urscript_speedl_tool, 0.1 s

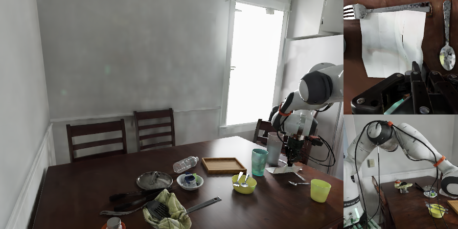R 663 494 1042, 2 99 16, -1 16 -99, 9. Camera 581, 0 22 98, 100 -2 0

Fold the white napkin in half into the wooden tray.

speedl(in_tool([-0.001, -0.140, -0.070, 0.40, -0.01, 0.01]), a=5)
rq_move(255)
